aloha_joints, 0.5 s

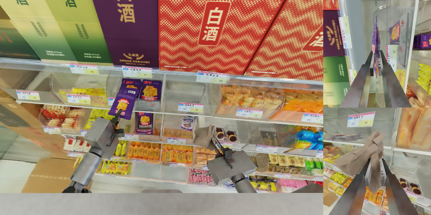R joints 121 -62 -32 105 -63 -91 -65, 344 -219 308, 94 28 -19, 29 -96 0, 12. L joints -56 -99 147 -116 98 29 28, 402 153 433, 95 -30 -4, -4 2 -100, 5. Torso joints 335. Base. Camera 84 2 906, 59 0 -81, 0 -100 0
[-0.981, -1.733, 2.572, -2.020, 1.712, 0.508, 0.483, 0.07, 2.119, -1.075, -0.555, 1.826, -1.105, -1.585, -1.132, 0.16, 0.335, 0.000, 0.000, 0.000]

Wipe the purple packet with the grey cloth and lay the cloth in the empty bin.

[-1.352, -1.894, 2.592, -1.843, 1.275, 0.886, 0.753, 0.00, 2.052, -0.824, -0.580, 1.695, -1.208, -1.628, -0.803, 0.00, 0.335, 0.000, 0.000, 0.000]
